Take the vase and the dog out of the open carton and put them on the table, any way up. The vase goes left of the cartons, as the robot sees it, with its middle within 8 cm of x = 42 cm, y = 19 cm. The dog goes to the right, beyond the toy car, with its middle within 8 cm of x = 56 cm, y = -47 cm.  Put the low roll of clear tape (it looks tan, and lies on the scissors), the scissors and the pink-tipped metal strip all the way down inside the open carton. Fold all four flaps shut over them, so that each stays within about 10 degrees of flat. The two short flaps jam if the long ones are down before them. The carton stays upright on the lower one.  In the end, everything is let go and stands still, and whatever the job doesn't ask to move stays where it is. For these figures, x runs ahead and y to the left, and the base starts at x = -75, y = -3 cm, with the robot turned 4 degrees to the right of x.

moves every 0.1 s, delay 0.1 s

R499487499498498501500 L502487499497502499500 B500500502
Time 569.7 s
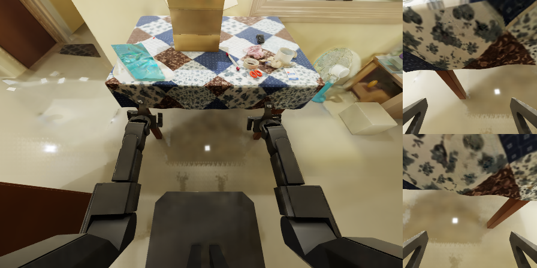C560 R572628350506553585599486501099e580604232 L435624352491551586599515501099e430604234

R500475497495496502500 L504473499494505497500
R499451499495495503500 L503448501495507496500
R504438500495494503500 L500432504495507496500
R504426506498494503500 L499423506497508496500
R505426505497494503500 L500425504497508496500
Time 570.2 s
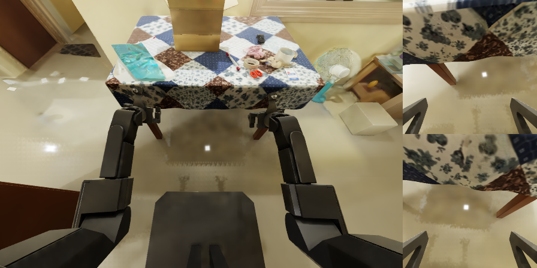C560 R568613346493568573599496514099e584602237 L440609348508568573599503487099e425601240

R502430502496494504500 L500430502495507497500
R503432502496494503500 L504431503495508496500
R500433501496494503500 L509431504495508495500
R499433501496495503500e545464541 L509433503494507496500e429439544
R494435500495497502500e585429542 L514437502495503502500e404407546
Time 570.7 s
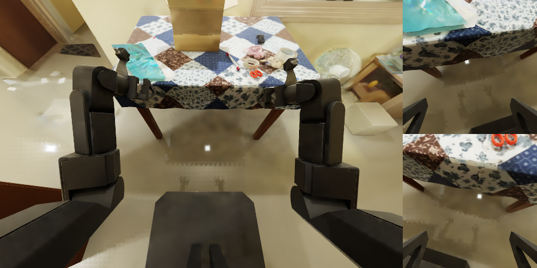C560 R563583344473575560596515524099e595589254 L447578348532576557594479475099e414585260

R497440496494496494500 L508446497494501517500
R491442495495499491500 L529445497496501512500
R480444495494503492500e543382554 L536448498496500512500e483382558
R477446492494502489500e524375552 L533450497496500513500e500379552
R483444494495504489500 L528449499497497513500
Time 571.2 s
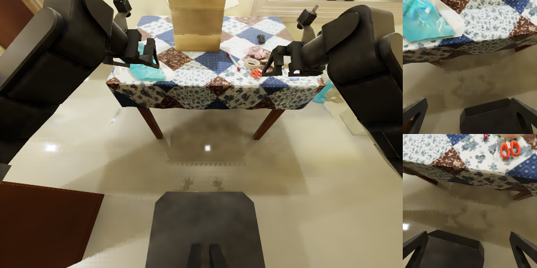C560 R557560341478585547597514519099e621549275 L455557346516587546598492482099e391540282

R480446494495504491500 L532450500497498512500
R478450494494505492500 L540454500495499510500
R475450496495504492500 L537454504496497511500e551409519
R477449498495505493500 L531453506497495510500
R485459502496506495500 L524460508499496509500
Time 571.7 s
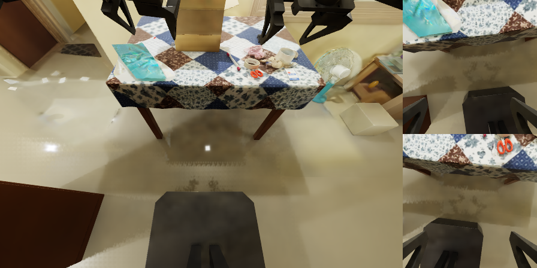C560 R545536336493593535599504510099e615500290 L471535344498593535599506487099e405493296

R490466504498506496500 L520471505498497506500
R497484504498504498500 L508484506500497503500
R501492506 L502491506
R504497504 L500498504
R504498503 L500498503
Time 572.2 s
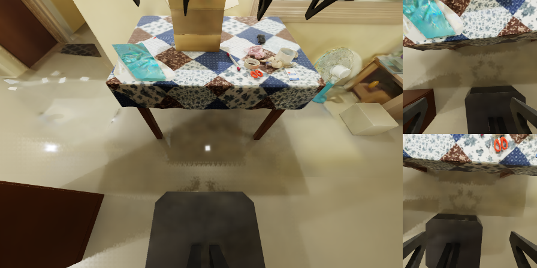C560 R541526336499595531600500506099e606482291 L477525345491594533599512491099e417477296

R504497503 L500498503
R503497503 L500499502
R502497503 L501499501
R502498502
L501498501
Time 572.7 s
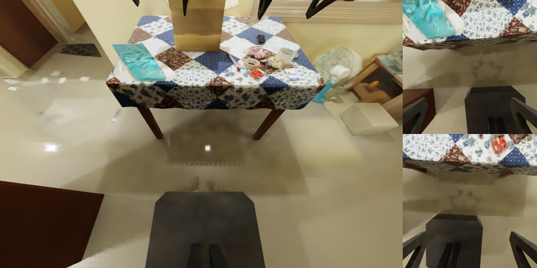C560 R541525336499595531600500505099e606482291 L477525345491594533599512492099e417476296

hold
hold
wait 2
B505500500
B510500501
B515500501
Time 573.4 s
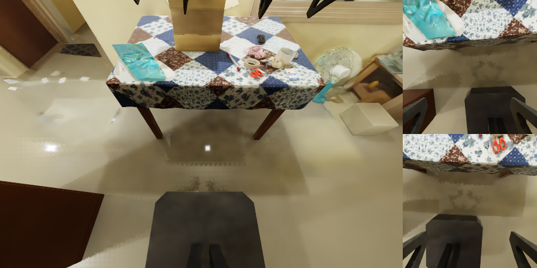C560 R541525337499595532600500504099e606481292 L477525346491594533599512492099e418476297

B518501501
B520501501
B520501502
B520501502
B520501502
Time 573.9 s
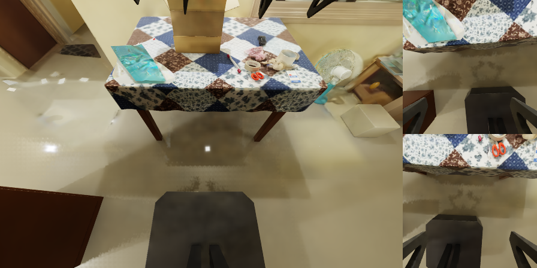C560 R545527338499595532600500503099e609484291 L481527348491594533599512490099e421478300

B521502502
B521502502
B521502502
B521502501
B520502501
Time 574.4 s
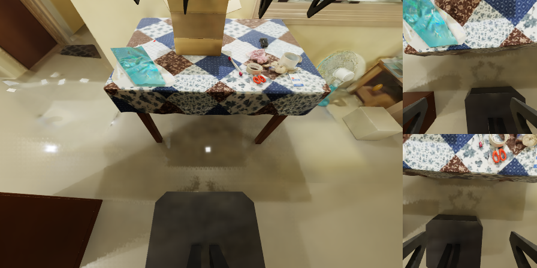C559 R543529337499595532600500505099e607485291 L479528346491594533599513492099e419480297

B520502502
B520503502
B520503502
B521503502
B521502502
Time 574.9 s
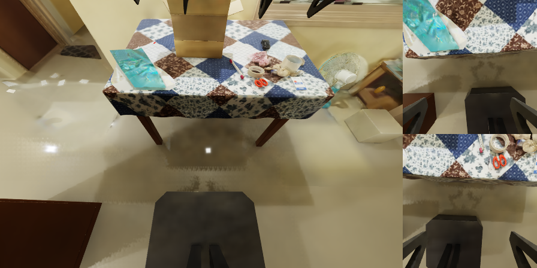C560 R542528337499595532600500505099e606484291 L478528346491594533599513492099e418479297

B521502502
B520502501
B520502502
B520503502
B520503502
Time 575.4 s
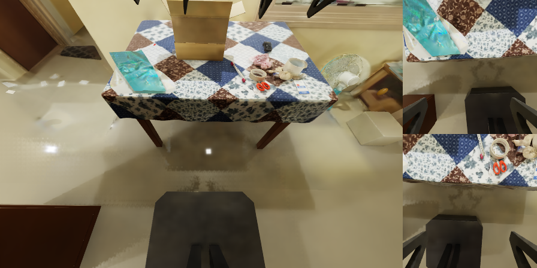C560 R542528338499595532600500504099e607484292 L478527347491594533599513491099e418479298

B521503502
B521503502
B521502501
B521502501
B520502502
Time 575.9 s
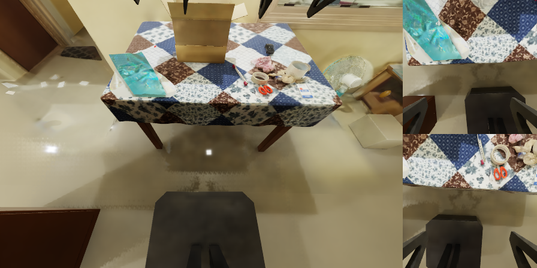C561 R543526337499595532600500504099e607483291 L479526347491594533599513491099e419477298

B520502502
B520503502
B520503502
B521503502
B521502501
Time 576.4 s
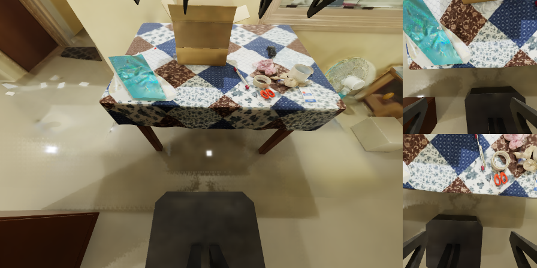C560 R543528335499595532600500504099e608485289 L479528344491594533599513492099e420479295

B521502502
B520502502
B520502502
B520503502
B520503501
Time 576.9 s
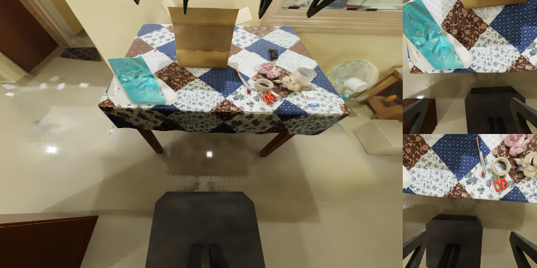C561 R542527337499595532600500505099e606483292 L477526345491594533599513492099e418478296

B521503501
B521502502
B521502502
B521502502
B520502502
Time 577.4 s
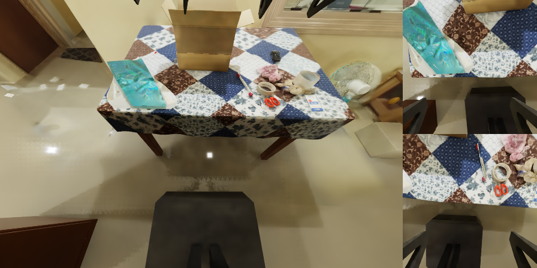C560 R543527338499595532600500504099e607484292 L478527347491594533599513491099e419478299

B520503502
B520503502
B520503502
B521502501
B521502501
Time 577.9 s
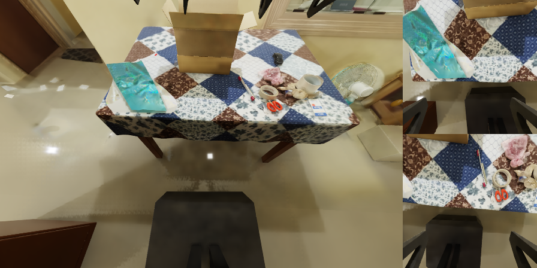C560 R538530337499595532600500504099e602486291 L474530346491594533599513491099e414481297

B521502502
B521502502
B520503502
B520503502
B520503502
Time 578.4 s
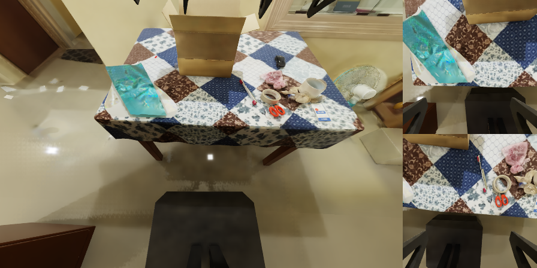C560 R545526341499595532600500506099e610483295 L481526349491594533599513493099e422477299

B520502502
B520502501
B521502501
B521502502
B521502502
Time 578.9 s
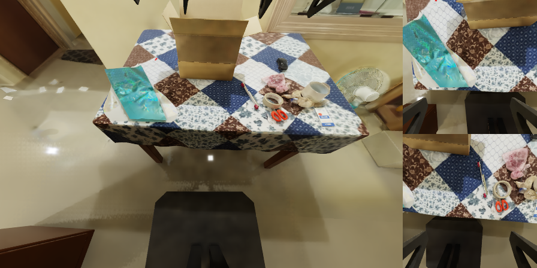C560 R544525336499595532600500504099e608482290 L479525345491594533599513491099e420476296

B521503502
B520503502
B520503502
B520502501
B520502502
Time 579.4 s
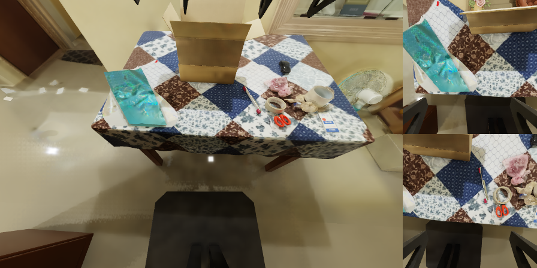C561 R544528337499595532600500505099e608484291 L479527345491594533599513492099e420479296

B521502502
B521502502
B521503502
B521503502
B520503502
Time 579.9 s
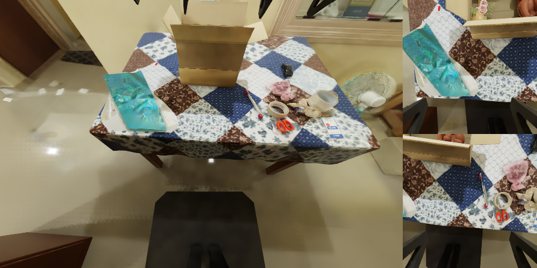C560 R542529340499595532600500506099e607486295 L478529348491594533599513493099e419480299

B520502502
B520502501
B520502501
B521502501
B521503502
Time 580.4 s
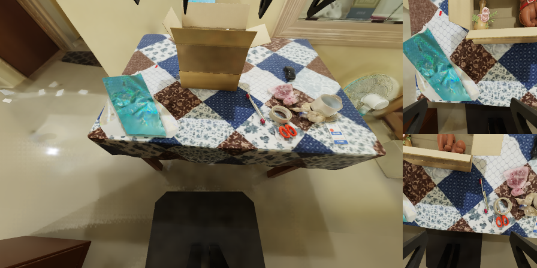C560 R543529338499595532600500504099e607485292 L479528347491594533599513491099e419480299

B521503502
B521503502
B520502502
B520502502
B520502502
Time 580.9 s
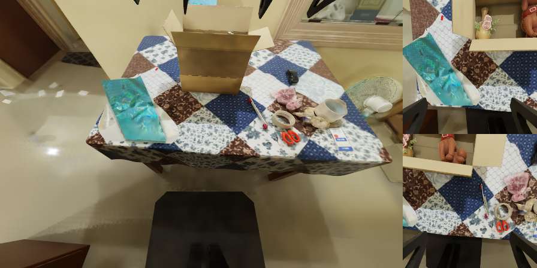C560 R543528337499595532600500504099e607484291 L479527346491594533599513491099e419479298

B520502502
B521502501
B521503501
B521503502
B521503502
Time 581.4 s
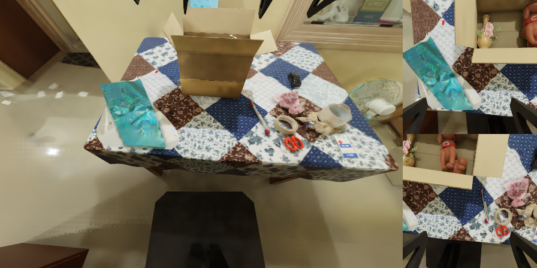C561 R545528336500595532600500503099e608484289 L481527346492594533599513490099e420479298

B521502502
B520502502
B520502502
B520502502
B520503502
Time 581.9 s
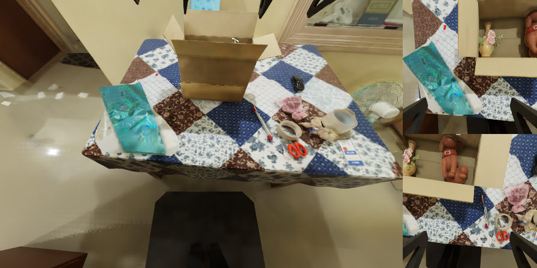C560 R542529337499595532600500503099e606485290 L478529346491594533599513491099e418480298

B521503501
B521503501
B521502502
B521502502
B520502502
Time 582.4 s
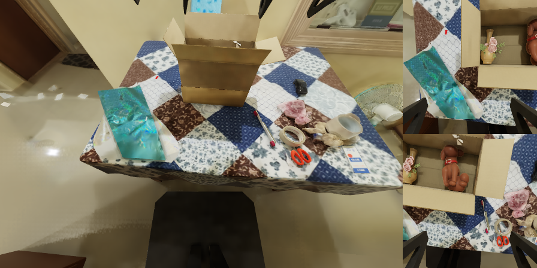C560 R547531335499595532600500504099e612487289 L483530344491594533599513492099e423482295

B520502502
B520502502
B520502502
B521503501
B521503501
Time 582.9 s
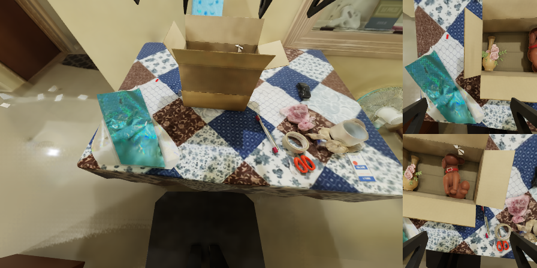C560 R544527337499595532600500504099e608483290 L480526346491594533599513491099e420478297

B521503502
B521503502
B521502502
B520502502
B520502502
